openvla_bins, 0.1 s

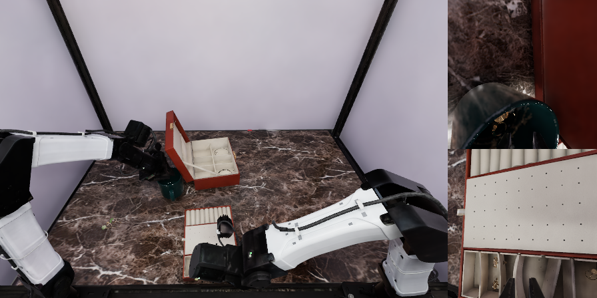R -24 297 585, -33 32 89, 94 17 29, 15. L -193 91 766, 50 43 75, 83 -48 -28, 21. Camera 652, 0 -76 -65

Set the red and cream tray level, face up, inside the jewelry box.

128 128 128 128 128 128 40 126 124 123 128 128 128 53
